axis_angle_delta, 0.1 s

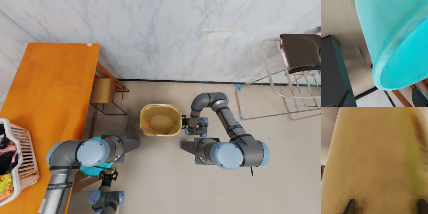R 247 -183 253, -1 90 -44, -100 0 1, 87. L -194 447 371, 74 14 -65, 16 91 37, 88. Camera 67 1 1514, 27 0 -96, 2 -100 0

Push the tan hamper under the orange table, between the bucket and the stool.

right position: 0.1 2.2 0.0; rotation: 0.14 -0.27 0.95 0.3; gripper: 8.7
left position: 0.0 0.0 0.0; gripper: 8.7
